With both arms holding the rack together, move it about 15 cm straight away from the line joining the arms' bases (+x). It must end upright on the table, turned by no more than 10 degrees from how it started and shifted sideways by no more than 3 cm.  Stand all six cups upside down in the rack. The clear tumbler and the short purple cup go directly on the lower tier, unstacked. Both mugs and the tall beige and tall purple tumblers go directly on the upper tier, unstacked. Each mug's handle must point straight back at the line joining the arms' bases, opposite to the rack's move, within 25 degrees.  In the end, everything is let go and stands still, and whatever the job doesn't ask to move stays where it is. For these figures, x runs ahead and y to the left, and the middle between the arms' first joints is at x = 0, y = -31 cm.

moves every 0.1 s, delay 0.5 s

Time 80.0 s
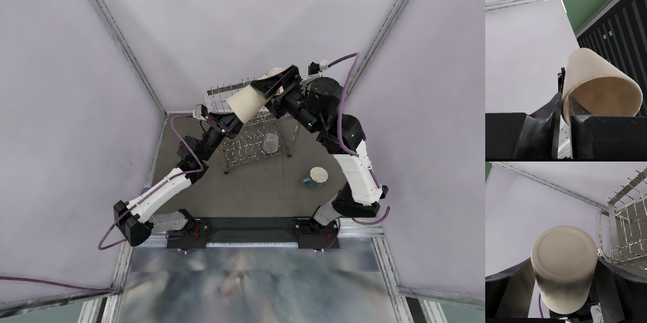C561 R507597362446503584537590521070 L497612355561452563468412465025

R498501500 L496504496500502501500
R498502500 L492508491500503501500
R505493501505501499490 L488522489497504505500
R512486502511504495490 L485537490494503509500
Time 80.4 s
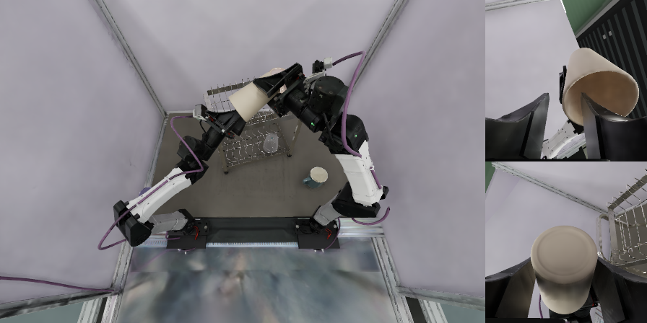C561 R508596362448502585538590521070 L497612355561452563467412465042

R516480502514505494490 L488541495493502511500
R517479507516507491490 L489548498490501515500
R517483512517508489490 L488554500488500518500
R515486515516508488490 L488555502488499519500
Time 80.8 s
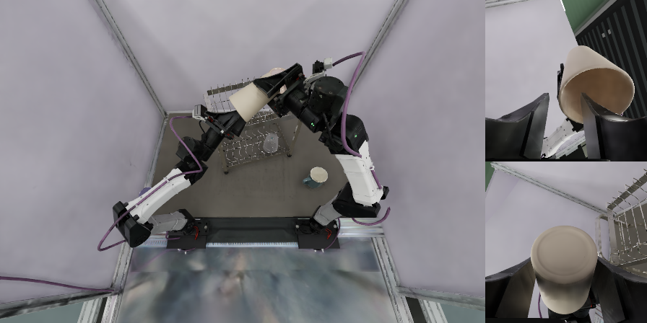C561 R508596362448502585538590521070 L495612354562452562467412465042

R512492519515509486490 L486558501488499520500
R508498522513509485490 L486560501488499521500
R505503525512509484490 L486563502487499521500
R503507529510509483490 L485565502487498522500
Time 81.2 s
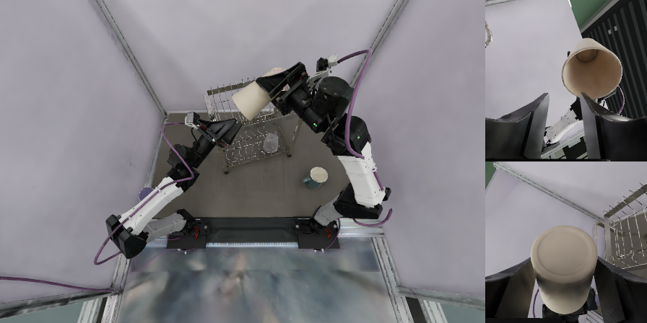C561 R511594362451498587544585527070 L489619350566457562472410468042

R501510531510509482490 L485565501487499522500
R499511533509509483490 L485565501487499521500
R496516536508509481490 L484566501486499521500
R496517538507509481490 L483567500486499521500
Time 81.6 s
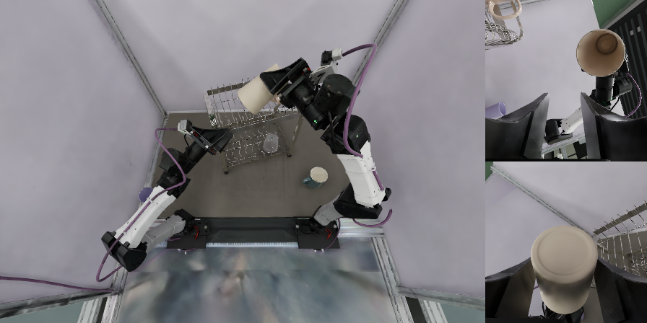C561 R515593367457492590556576533070 L482629349568471567486405474042

R496516536507508481490 L484563499486499520500
R498517537507508481490 L482563498486499521500
R499517537507509480490 L481563497486499521500
R499515535507508481490 L481558497487499520500
